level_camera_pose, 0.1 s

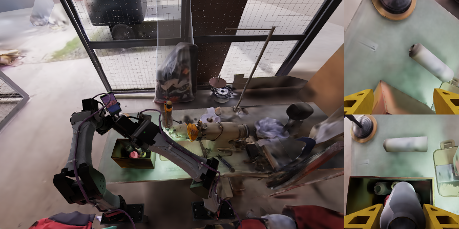R -154 561 339, -18 80 58, 97 24 -2, 33. L -350 623 438, 5 88 48, 82 -31 49, 56. Camera 1196, -1 77 64, 100 2 0
R461640335482580558597524498033 L412656360505588548582469549056

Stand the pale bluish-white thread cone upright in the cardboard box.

R463642334491581558598516492000 L412656360505588548582469549055
